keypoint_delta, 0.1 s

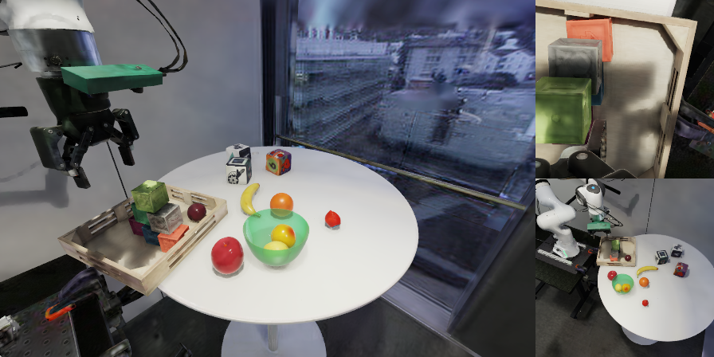R -284 187 356, 2 100 -1, -29 -1 -96, 88. Camera 429, 0 48 88, 100 1 0

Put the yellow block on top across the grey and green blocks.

R494499495493498510496501499
